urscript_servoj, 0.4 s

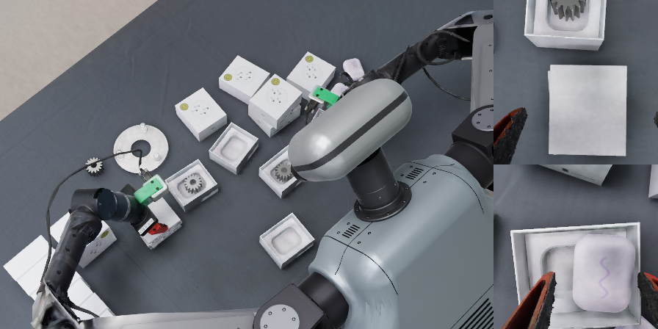R joints 11 123 -40 -51 -80 72, 341 -247 56, 33 8 -94, 26 -97 1, 57. L joints -26 130 -77 -4 61 45, 432 232 92, -3 -43 -90, -100 5 1, 91. Camera -81 399 1390, 32 -28 -90, -66 -75 0
servoj([0.2004, 2.1539, -0.6993, -0.8836, -1.4033, 1.2503]) # right
rq_move(98) # right
servoj([-0.4567, 2.2622, -1.3498, -0.0779, 1.0638, 0.7859]) # left
rq_move(0) # left

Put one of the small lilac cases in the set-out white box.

servoj([0.1975, 2.1665, -0.6915, -0.8864, -1.4122, 1.2574]) # right
rq_move(97) # right
rq_move(1) # left
